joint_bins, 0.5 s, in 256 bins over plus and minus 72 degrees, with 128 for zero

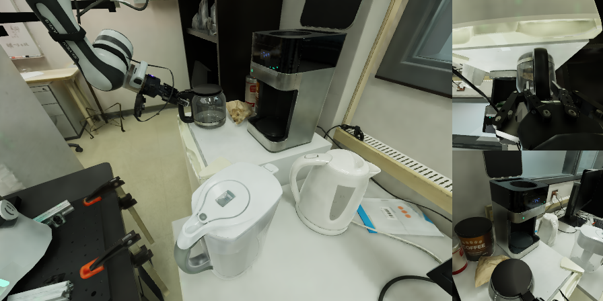R joints 41 25 5 -125 -97 129 145, 528 330 118, 82 -23 -53, 27 96 0, 57. Camera 294 -375 414, 41 68 -61, 85 -53 -2

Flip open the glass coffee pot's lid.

128 128 128 128 128 128 128 180
